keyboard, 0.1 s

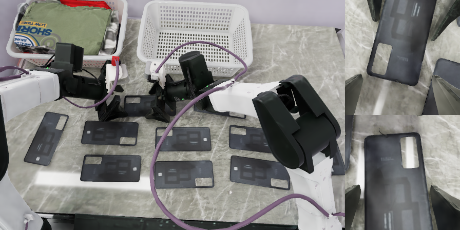R -65 677 389, -91 40 6, 7 -1 100, 86. L -143 650 381, 79 58 21, 25 0 -97, 85. Camera 702, 0 89 46, 100 0 0

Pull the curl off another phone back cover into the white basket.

R> q1
